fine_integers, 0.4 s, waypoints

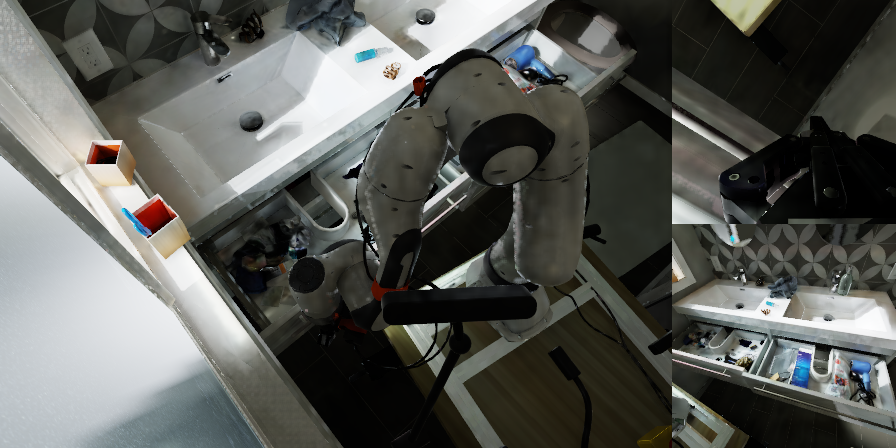R 105 403 -134, -10 -10 -99, -70 71 0, 0. Camera -138 545 972, 39 -23 -89, -50 -87 1
10461,40282,-13407,11395,-27889,834,0

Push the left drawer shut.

17126,42657,-14136,10952,-28652,600,2
